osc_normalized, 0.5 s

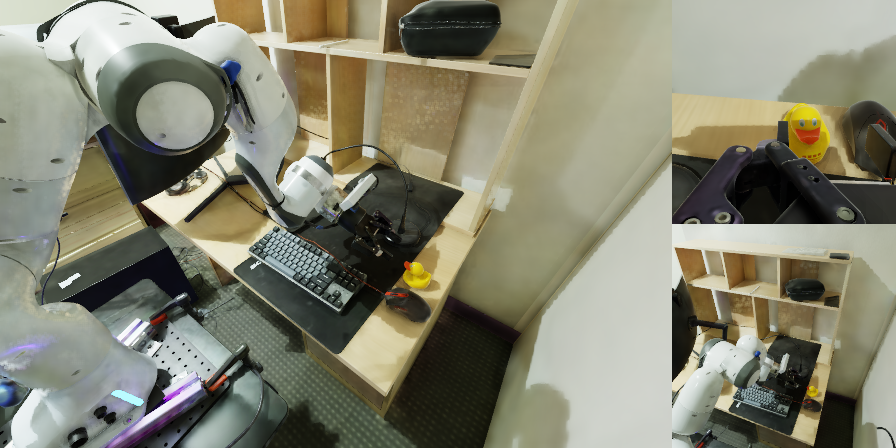R 593 -299 104, 10 -91 -41, -99 -9 -5, 62. Camera 91 -482 625, 61 46 -64, 58 -81 -2

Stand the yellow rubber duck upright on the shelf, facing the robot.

[0.006, -0.061, 0.001, -0.036, 0.032, -0.016, -0.41]
